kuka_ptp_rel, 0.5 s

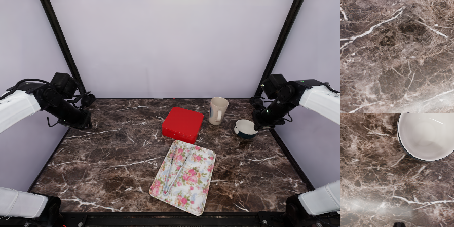R joints 13 80 72 -64 1 1, 300 -347 176, 31 5 -95, 15 -99 0, 0. L joints -10 74 70 -61 1 4, 293 342 193, 40 -10 -91, -26 -97 -1, 18. Camera -171 11 658, 76 0 -65, 0 -100 0

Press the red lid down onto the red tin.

R: PTP_REL {A1 -0.51, A2 -0.49, A3 -0.29, A4 0.10, A5 0.33, A6 -0.01}
L: PTP_REL {A1 0.30, A2 0.88, A3 1.48, A4 -1.12, A5 -0.09, A6 -0.57}
